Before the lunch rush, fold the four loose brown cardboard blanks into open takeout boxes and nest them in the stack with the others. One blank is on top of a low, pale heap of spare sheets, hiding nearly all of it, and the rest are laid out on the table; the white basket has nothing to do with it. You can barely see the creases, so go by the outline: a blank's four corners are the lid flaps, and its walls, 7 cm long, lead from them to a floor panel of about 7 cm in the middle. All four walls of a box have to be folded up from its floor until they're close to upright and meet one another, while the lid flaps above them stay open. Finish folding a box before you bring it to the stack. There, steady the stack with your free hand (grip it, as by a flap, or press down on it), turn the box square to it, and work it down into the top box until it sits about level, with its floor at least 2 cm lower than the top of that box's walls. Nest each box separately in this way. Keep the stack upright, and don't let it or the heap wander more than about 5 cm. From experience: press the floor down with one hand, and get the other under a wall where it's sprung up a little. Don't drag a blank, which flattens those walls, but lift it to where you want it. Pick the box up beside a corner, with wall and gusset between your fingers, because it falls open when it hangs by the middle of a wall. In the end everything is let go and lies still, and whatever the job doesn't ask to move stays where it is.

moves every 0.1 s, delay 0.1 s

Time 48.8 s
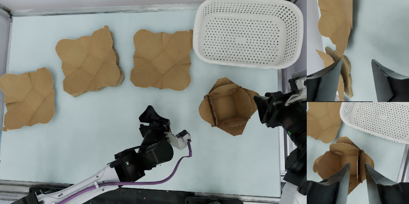C581 R550654268473553580596515522027 L475702263524561576502577437057

L515507535514507506500
L514496527512503498500
L514489521510500494500
L514482516509499491500
L513479513508498490500
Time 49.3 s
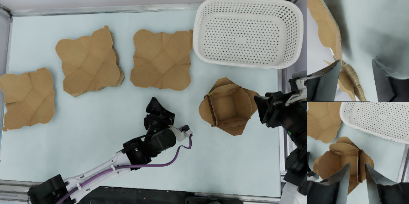C581 R550654268473553580596515522027 L475712269522560577485580442057

L512478511507498490500
L511478510507497490500
L510479510506497491500
L510479510506497491500
L509480509506497491500
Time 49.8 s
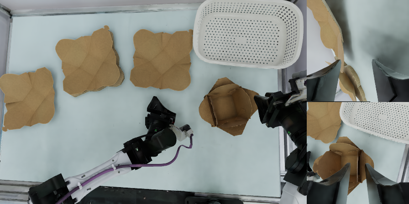C581 R550654268473553580596515522027 L477711270523558578487581443057

L506485507505498493500
L502491504503498496500
L500495502501499497500
L500497500
L500498499
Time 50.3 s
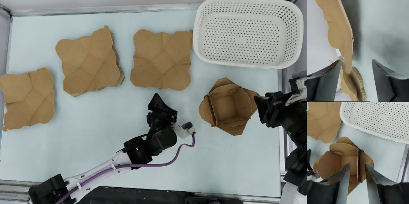C581 R550654268473553580596515522027 L479707272525553581492584447057

L500499498
L500499498
L500499498
hold
hold
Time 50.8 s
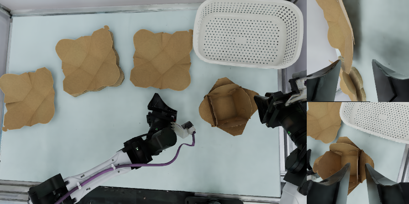C581 R550654268473553580596515522027 L479707272525553581493584447057

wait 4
L500500500
L500502502
L500506507
L500510512
L500512519500501501496
L502515525
L505517528500502501493
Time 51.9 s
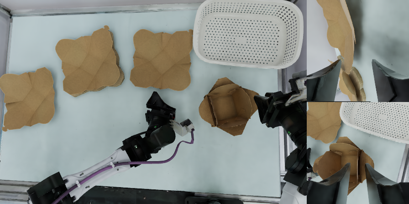C581 R550654268473553580596515522027 L477707276524553581495584447054

L507521528500503502495
L507523526499503503494
L507522525499504503500
L508520522500503503485
L506520520500503503487
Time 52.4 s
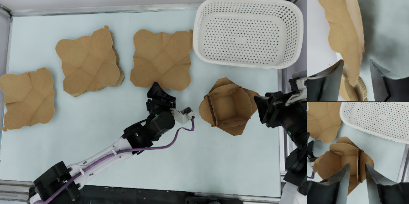C581 R550654268473553580596515522027 L478709285525552582497585447045

L505522515499503503476
L505524511499503503485
R499500501 L504522509499503503489
R498499502 L505520507499503503500
R488494512499498500500 L505518506500503503479
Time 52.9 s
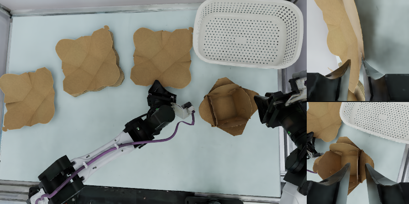C581 R550654268473553580596515522027 L478712288524553581496584446021

R478489521499496500500 L505516505500503502479
R460480536499491499500 L504515505500503503487
R445479546498487499500 L503515504499502503500
R438481547497485499500 L498510504499502503500
R436484545496485498500 L494505504499503503500
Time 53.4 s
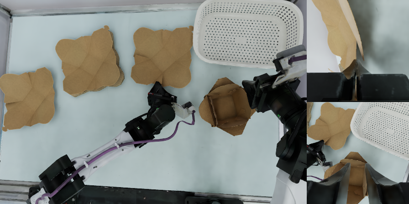C581 R536644281463551578592513536027 L479712289525552581496585447001

R437489537496485498500 L485495503499503503500
R436491531496485497500 L478485502498502504500
R435497523496484497500 L475467500499502503500
R434500518497483497500 L477453500
R431505511499481496496 L477445488501501501500
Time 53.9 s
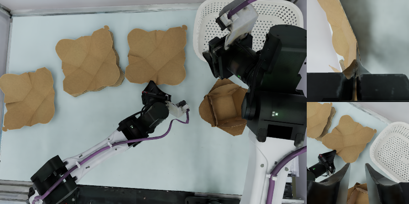C581 R513636295448550569583510554027 L473708289524554581495584445000

R428509506500479495500 L476445476501500501500
R425514495502477495495 L469457454500499503500
R424517487504475495500 L463468439499497503500
R431525473503476496500 L460482424499496504500
R438528467504476497500 L458489418499495503500
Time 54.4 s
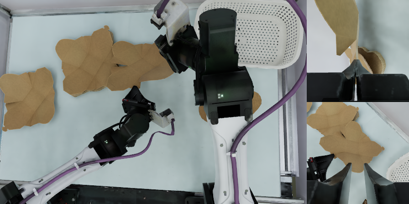C581 R483640295433553552564508576022 L460686274524552582497585447000

R448526460506478498500 L455498418500493502500
R454514457511479500500 L451506420500492502500
R458509454513480502500 L449518422500491502500
R459510451514481502500 L449527423500490502500
R461517449512481503500 L449538426500490502500
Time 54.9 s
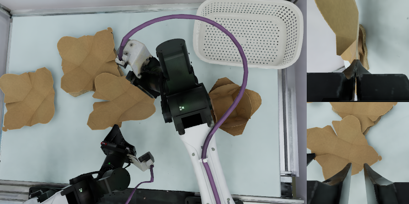C581 R467654277425556534546508588022 L444686242523553582499584446000

R464525447511482502500 L450544429500490502500
R467529444510482502500 L455542441501492503500
R470532441510483503500 L460537452503493504500
R473532439509484503500 L470523472504494504500
R477533439509484503500 L478514485504495504500
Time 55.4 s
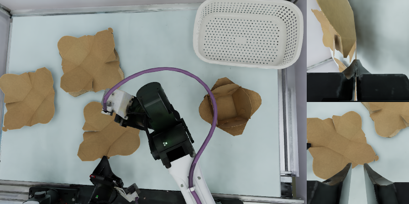C581 R456668252419556520528505596022 L432699218522555581500582443000

R482526451507487503500 L484508497504496505500
R486521462506490502500 L486506501505497506500
R491511481506494502500 L487505502505498508500
R493505492505496502500 L488504502505498508500
R496502498505498501500 L489504502504499508500
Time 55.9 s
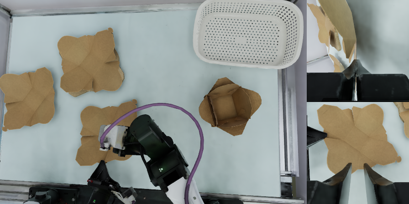C581 R452676238417554512517503599022 L430700216521554581505582444000

R497501499504498501500 L490504502504499508500
R497502498503498500500 L491504502504499508500
R498503497503498500500 L493503502503499506500
R498503497503498500500 L495502501502500504500
R499503498 L498500501
